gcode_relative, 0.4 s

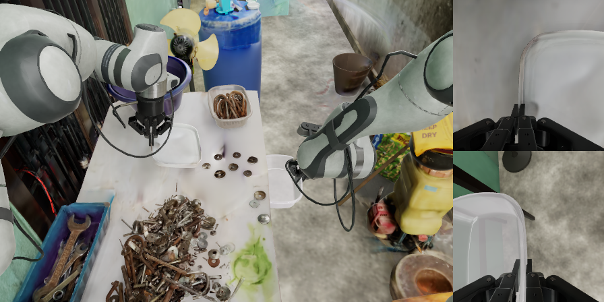R 639 -192 -50, 27 21 -94, -7 -97 -24, 10. L 701 265 82, -3 15 -99, 13 -98 -15, 4. Camera -104 45 753, 74 -1 -67, -3 -100 -3

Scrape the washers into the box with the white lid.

T1 G91 G1 X0.0 Y0.0 Z0.0 A0.0 B0.0 C0.0 S0.5
T2 G91 G1 X2.7 Y4.6 Z-11.6 A0.1 B0.1 C-12.1 S0.0
